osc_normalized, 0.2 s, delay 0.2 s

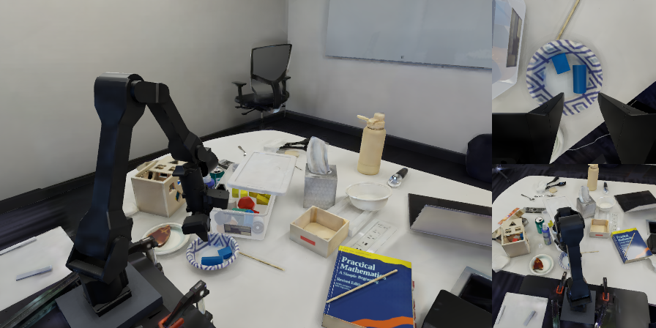R 292 86 111, 5 -18 -98, -71 -70 9, 43. Camera -104 -474 646, 63 64 -44, 70 -72 -3

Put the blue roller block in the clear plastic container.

[-0.002, -0.001, -0.050, -0.052, -0.061, 0.012, 0.01]
